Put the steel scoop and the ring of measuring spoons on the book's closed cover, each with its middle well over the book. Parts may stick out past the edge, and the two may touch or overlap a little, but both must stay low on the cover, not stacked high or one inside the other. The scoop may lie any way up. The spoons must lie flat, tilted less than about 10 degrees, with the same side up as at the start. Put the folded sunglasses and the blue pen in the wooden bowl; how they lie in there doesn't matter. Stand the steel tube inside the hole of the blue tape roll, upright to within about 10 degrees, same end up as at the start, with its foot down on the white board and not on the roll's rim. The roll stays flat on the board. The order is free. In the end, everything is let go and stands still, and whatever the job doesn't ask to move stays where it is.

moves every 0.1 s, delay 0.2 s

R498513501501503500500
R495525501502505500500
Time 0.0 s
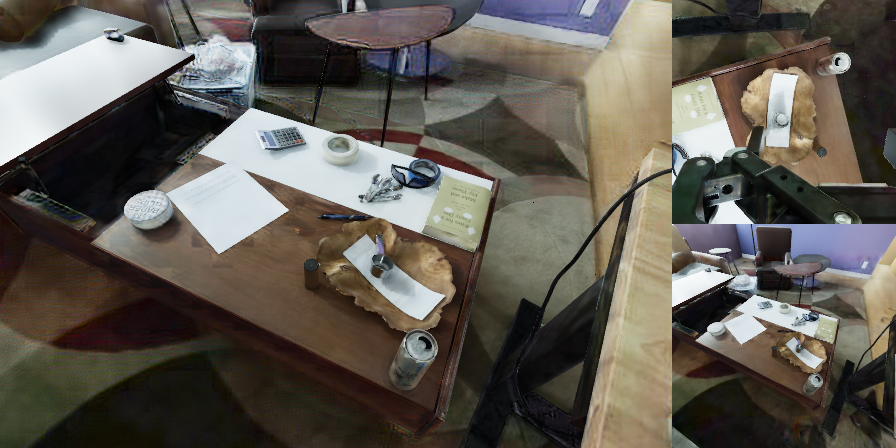C550 R553526355509597475433488427087e639421304

R491547503503510500500
R487564503504514499500
R484578503505517499500
R482585502505519499500
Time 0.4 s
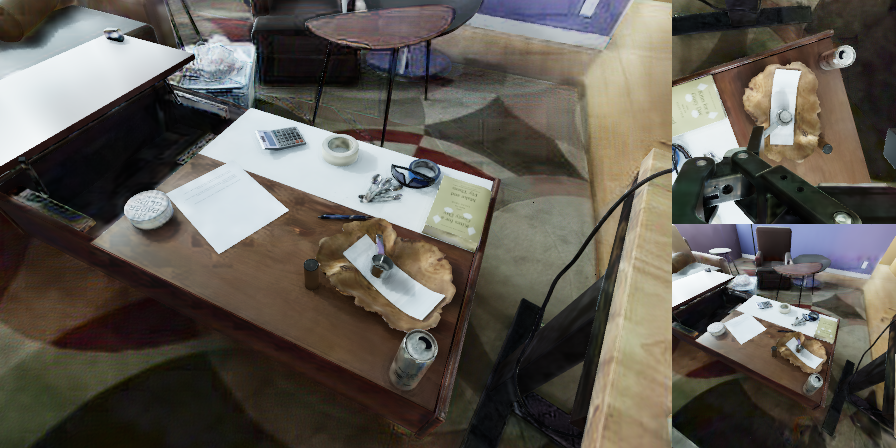C550 R552533356507597477429489430087e636421306

R481588503505520500500
R480589503505520500500
R480589504505520500500
R479589504505521500500
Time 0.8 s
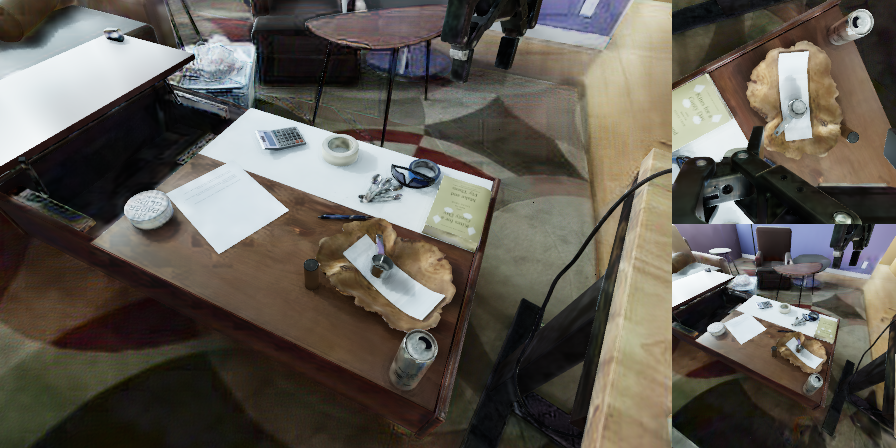C550 R548558357505598482418493443087e625424314

R478589504506521500500
R478589504506521499500
R477590505506520499500
R475591508506520499500
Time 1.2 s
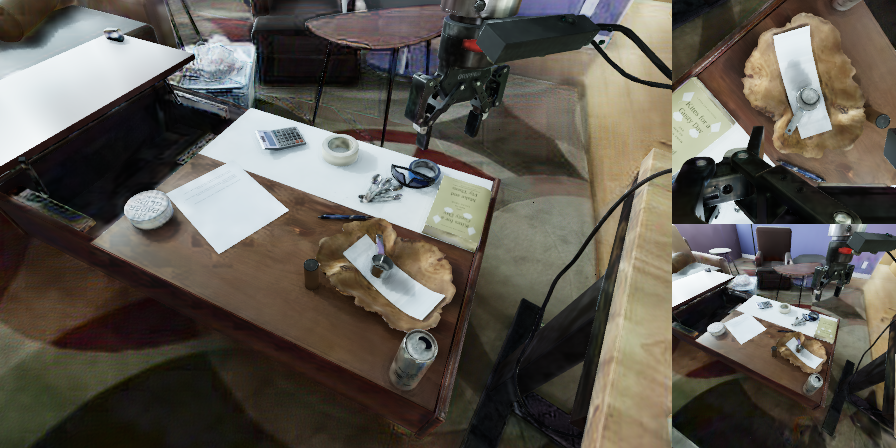C550 R545584358502599488408497460087e608432324

R474592511506520500500
R474594512506521500500
R475590512506520500500
R476585512506518500500
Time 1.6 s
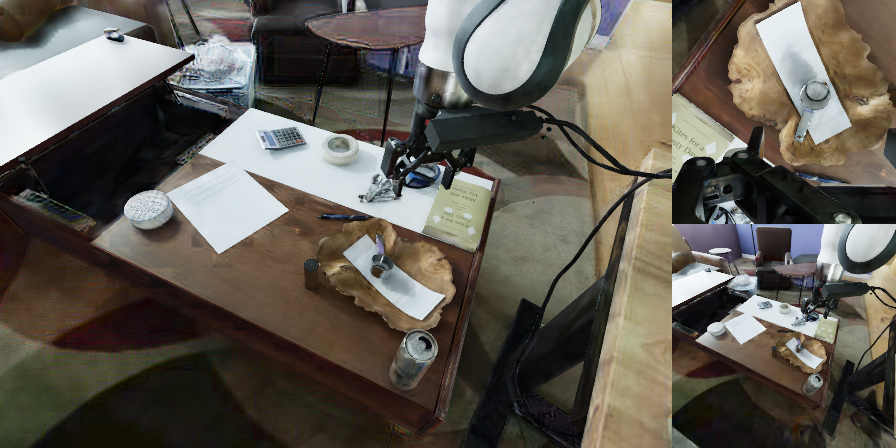C550 R540610358501600493402499478087e590448332

R478570512506515500500
R480557511505512500500
R484535510504509501500
R487519509503506501500
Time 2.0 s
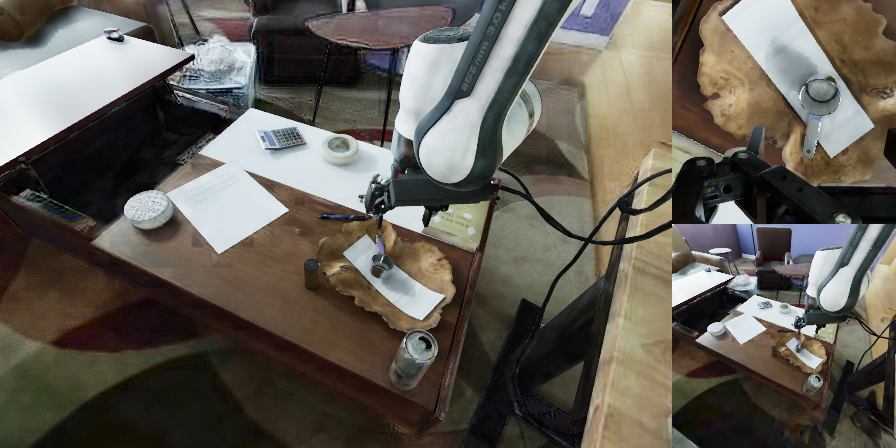C550 R536633359501600497400501494087e576467335

R490507508502504501500
R492501507502502501500
R494499506
R496500504
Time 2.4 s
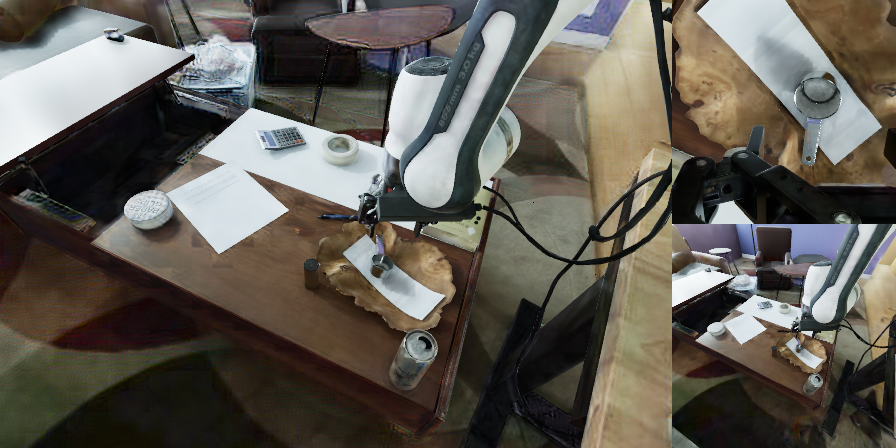C550 R534640360501600499400501499087e572474334

R497500503
R498501501
hold
hold
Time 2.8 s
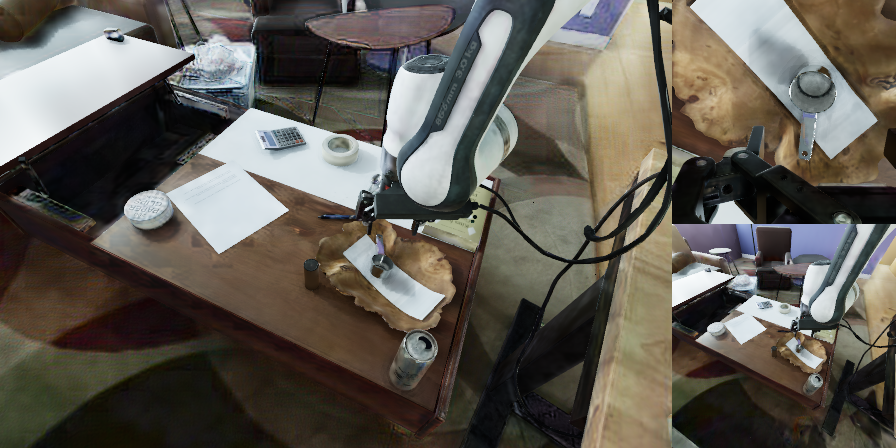C550 R533639361500600500400500500087e572474334

hold
hold
hold
hold
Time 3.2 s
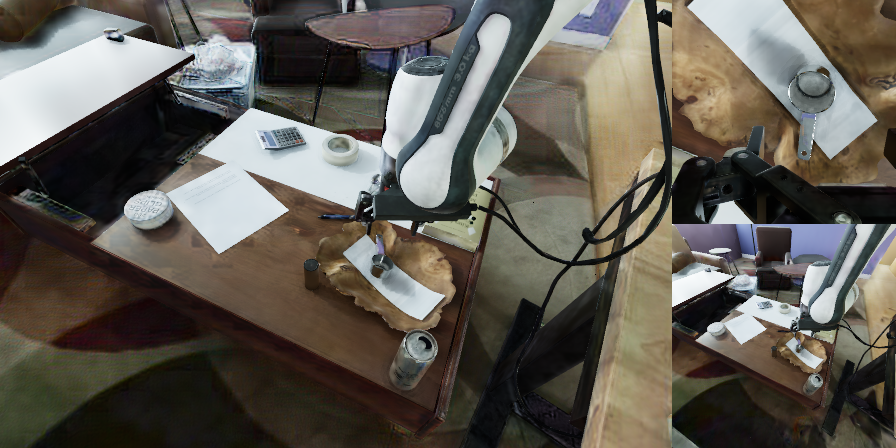C550 R533640361500600500400500500087e572475334

hold
R499510499
R499522498
R498540496500501500491
R497555494500502500491
R496561494500502501492
R494562495
